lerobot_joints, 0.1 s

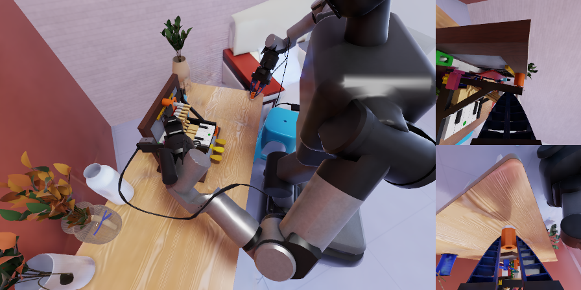R joints 15 -80 23 -77 -138 46 -22, 213 -447 56, 26 43 -86, -85 53 1, 27. L joints -24 43 -14 -103 91 41 48, 489 65 305, 54 -80 -26, 14 -21 97, 0. Camera 220 458 796, 13 -55 -83, -97 -22 -1
{"right_j1.pos": 14.7, "right_j2.pos": -80.0, "right_j3.pos": 22.9, "right_j4.pos": -77.3, "right_j5.pos": -138.2, "right_j6.pos": 46.3, "right_j7.pos": -22.0, "right_grip.pos": 26, "left_j1.pos": -24.1, "left_j2.pos": 42.9, "left_j3.pos": -13.9, "left_j4.pos": -102.6, "left_j5.pos": 91.1, "left_j6.pos": 41.0, "left_j7.pos": 47.5, "left_grip.pos": 0}

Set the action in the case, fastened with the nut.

{"right_j1.pos": 9.6, "right_j2.pos": -77.9, "right_j3.pos": 24.4, "right_j4.pos": -81.5, "right_j5.pos": -132.9, "right_j6.pos": 49.0, "right_j7.pos": -19.1, "right_grip.pos": 0, "left_j1.pos": -24.1, "left_j2.pos": 42.9, "left_j3.pos": -14.0, "left_j4.pos": -102.6, "left_j5.pos": 91.1, "left_j6.pos": 41.0, "left_j7.pos": 47.5, "left_grip.pos": 0}
